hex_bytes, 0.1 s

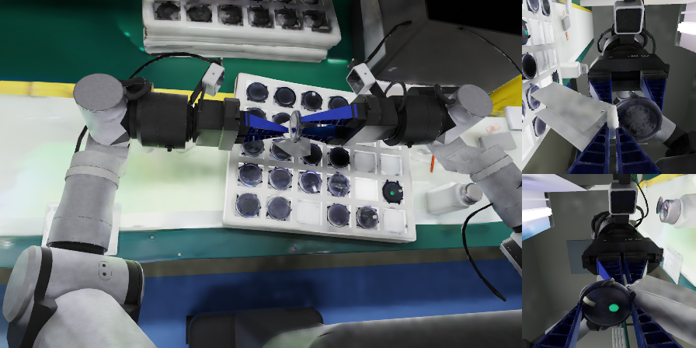R 169 502 240, -100 0 -5, 0 100 0, 48. L 141 525 238, 100 0 5, 0 -100 0, 8. Camera 739, 19 94 28, 98 -19 0

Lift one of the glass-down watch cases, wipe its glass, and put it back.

7CF82B7E9789823837B2980083F781800800800FFF
